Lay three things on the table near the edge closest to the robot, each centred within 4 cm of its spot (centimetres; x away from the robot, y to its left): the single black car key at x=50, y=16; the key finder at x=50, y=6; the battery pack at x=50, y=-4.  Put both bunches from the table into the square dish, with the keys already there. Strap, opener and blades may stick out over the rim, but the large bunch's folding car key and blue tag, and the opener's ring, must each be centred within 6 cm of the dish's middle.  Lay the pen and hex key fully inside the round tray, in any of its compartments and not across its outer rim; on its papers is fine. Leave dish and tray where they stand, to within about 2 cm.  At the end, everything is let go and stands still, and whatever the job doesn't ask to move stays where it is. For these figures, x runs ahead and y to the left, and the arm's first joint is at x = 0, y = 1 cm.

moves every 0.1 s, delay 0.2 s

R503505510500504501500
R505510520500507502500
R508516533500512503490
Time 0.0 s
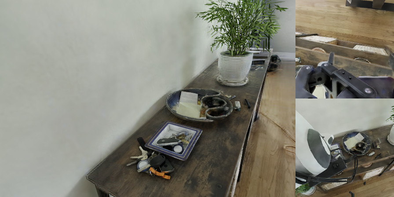C526 R576536333526595516457526413089e660439268

R511521542501515504490
R513524547501516504492
R510519536501512502500
R509518535501512502493
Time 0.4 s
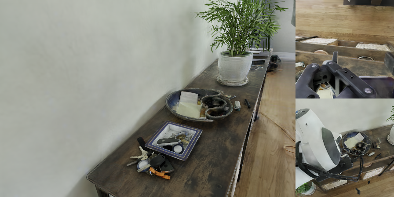C526 R578540341524596513447524418078e658439270

R508518537502513503493
R509519543502515503495
R508515537502513502500
R508516539501513502494
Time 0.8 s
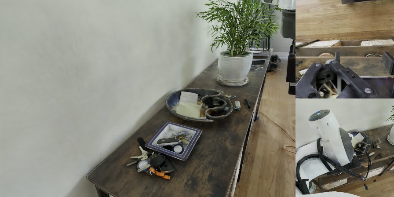C526 R581546351522597510437522426071e653437274

R507516541501514503493
R508518546502515503494
R507514539501512502500
R507515540501513502493
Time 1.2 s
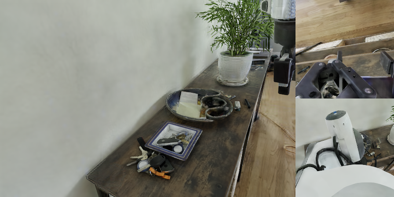C526 R584552362520598507425519436065e647436280

R507516542501514502493
R508518547501516503495
R507516539501513502500
R507517540501513503494
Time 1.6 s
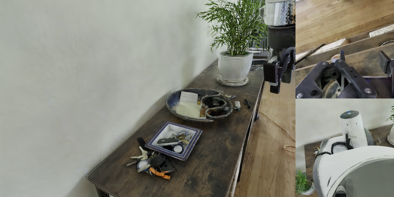C526 R587556371518598505418518445058e642436286

R506518541501514503493
R506519545500516504494
R505516537500513503500
R505517539500514503493
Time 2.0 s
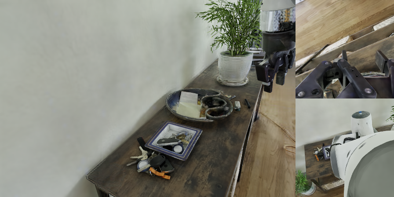C526 R590561382516599504412516456052e637437293

R505519541500515504493
R506520545500516504494
R506517538500513503500
R506518540500513503494
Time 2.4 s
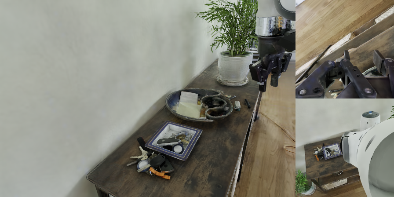C526 R593567393513599502405513470045e632439303

R506519542500515504494
R507521546501516504495
R506517539501513503500
R506518540500513503493
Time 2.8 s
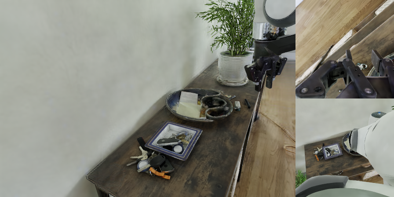C526 R595572404510600501402510483039e628442311

R506519542500514504493
R507521547501516505494
R507517539501513503500
R507519540500513503494
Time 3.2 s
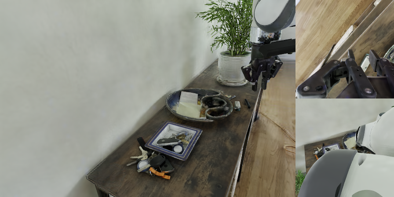C526 R598577414507600500400507496032e624446319

R505518538500513503493
R504516538500513504494
R505515535501512503500
R505513530500510503500
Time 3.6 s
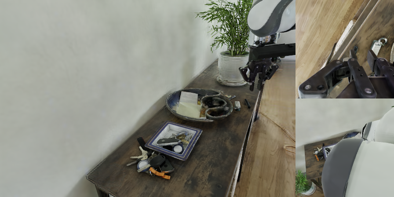C526 R600581422504600499400504506025e622451326

R503511525500508502500
R502508521500507502500
R501507518500506502500
R501505516500506502500
